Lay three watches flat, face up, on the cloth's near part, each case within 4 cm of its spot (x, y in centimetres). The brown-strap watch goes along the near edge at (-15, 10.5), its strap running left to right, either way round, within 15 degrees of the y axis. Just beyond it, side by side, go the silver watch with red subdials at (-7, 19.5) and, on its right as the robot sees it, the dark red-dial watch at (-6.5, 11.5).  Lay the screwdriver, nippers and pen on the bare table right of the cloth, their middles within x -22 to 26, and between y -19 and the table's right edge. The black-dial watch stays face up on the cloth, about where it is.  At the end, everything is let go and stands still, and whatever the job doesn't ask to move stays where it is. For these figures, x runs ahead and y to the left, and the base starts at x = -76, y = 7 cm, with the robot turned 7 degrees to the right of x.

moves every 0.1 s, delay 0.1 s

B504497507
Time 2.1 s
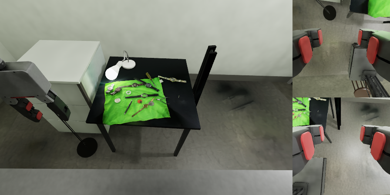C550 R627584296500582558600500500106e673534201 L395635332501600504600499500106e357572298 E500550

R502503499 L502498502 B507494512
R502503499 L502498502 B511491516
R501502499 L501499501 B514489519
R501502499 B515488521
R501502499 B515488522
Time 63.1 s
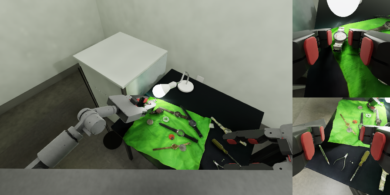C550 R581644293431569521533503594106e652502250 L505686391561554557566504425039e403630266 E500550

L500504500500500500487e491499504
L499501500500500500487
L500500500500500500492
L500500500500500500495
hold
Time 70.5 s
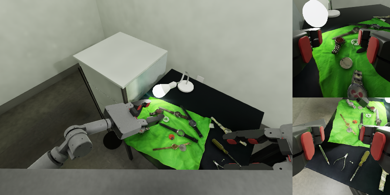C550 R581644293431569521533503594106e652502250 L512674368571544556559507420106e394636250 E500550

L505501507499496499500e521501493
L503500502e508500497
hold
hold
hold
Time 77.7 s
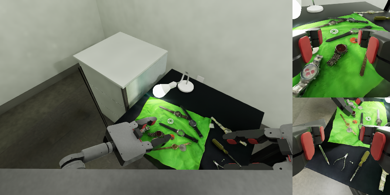C550 R581644293431569521533503594106e652502250 L518675336575544549553504415106e385637235 E500550

L499497499
hold
hold
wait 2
L500496502501500499500e499500499
L498487508502499495500e496499497
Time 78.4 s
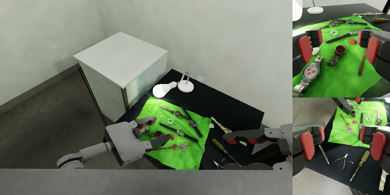C550 R581644293431569521533503594106e652502250 L518675336575544549552504415106e384637233 E500550

L493474518504498490500e491498495
L485462528507496487500e487497493
L473453536509493485500e484496491
L459447543510490484500e483495491
L447447546511488485500e484495491
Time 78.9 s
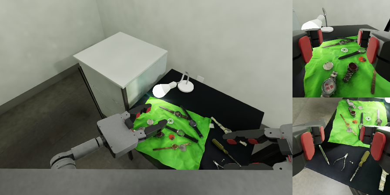C550 R581644293431569521533503594106e652502250 L507652352577517561562501421106e379635230 E500550

L444452542511488488500e487495492
L449460533509489491500e490496494
L466477519505493495500e494497496
L487492507502498498500e496499500
L498499501
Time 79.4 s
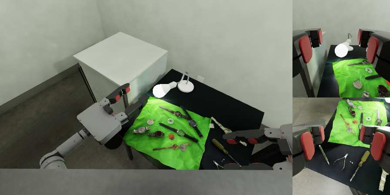C550 R581644293431569521533503594106e652502250 L485636368568498573573501432106e373633227 E500550

hold
hold
hold
R500499502e500501502
R498499505500500501500e499501508
R495500510500501502500e496503517
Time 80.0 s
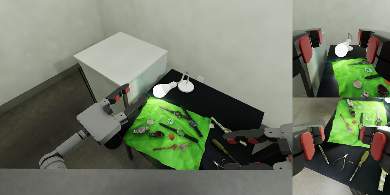C550 R581644295431569522533503594106e651502253 L485637367568499573573501432106e373633228 E500550

R492501516499502502500e493504525
R489501522499503503500e490505531
R485502528500503504500e488509537
R481506533501504504500e486514542
R478509538501504505500e485519544
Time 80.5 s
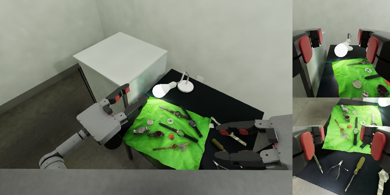C550 R574645308428565526537504593106e646507269 L485637367568499573573501432106e373633228 E500550

R475512541502504506500e484526546
R471514543503505506500e482531546
R469518544503506506500e480536544
R467520543503506506500e480541541
R469523541504506506500e481546536
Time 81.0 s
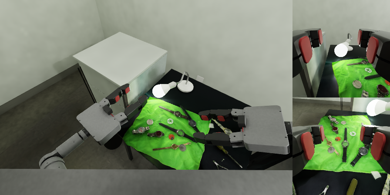C550 R559652332425555536545504589106e637524291 L485637367568499573573501432106e373633227 E500550

R470524538504507506500e482549531
R472525535504508506500e483550525
R476525530504508505500e484549520
R480524525503508504500e485545514
R484521520503508504500e487540510
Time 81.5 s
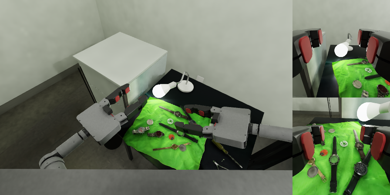C550 R546665350426544550557502582106e628547304 L485637367568499573573501432106e373633227 E500550

R489518516503507503500e490534506
R493514511501505502500e493524503
R496508505e496512501
R499503501e498505500
hold
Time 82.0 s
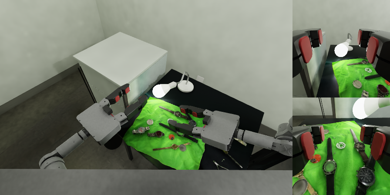C550 R542671354428541556562502578106e624559307 L485637367568499573573501432106e373633227 E500550

hold
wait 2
R499505499501500500493
R498511498501500500493
R498511498500500500487
R498510499500500500487
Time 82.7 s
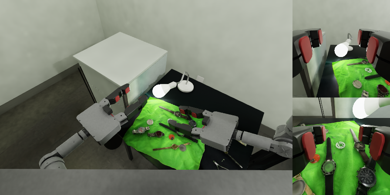C550 R542674354428541557562501578089e624562307 L485637367568499573573501432106e373633227 E500550

R498509501500500500487
R498506502500500500487
R498507501500500500487
R499507501500500500487
R499507501500500500487
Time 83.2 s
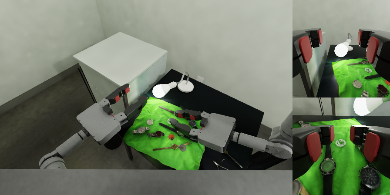C550 R541677355428540557562500578061e623566307 L485637367568499573573501432106e373633227 E500550

R499506501500500500487
R498505500499500500487
R499505501500500500487
R499505501500500500487
R499504500500500500487
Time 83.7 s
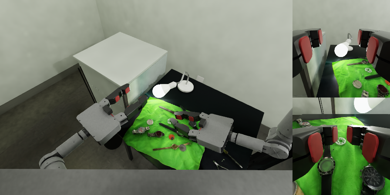C550 R540680356428540557562501578010e622569307 L485637367568499573573501432106e373633227 E500550

R499503500500500500496
R499503500500500500488
R500503500500500500496
R500503500
R499502501
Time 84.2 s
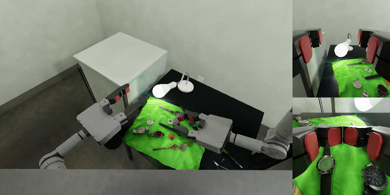C550 R540682356428540557562501578001e621570307 L485637367568499573573501432106e373633227 E500550

R499502501
R500502500
R500503500
R499502501
R499502500
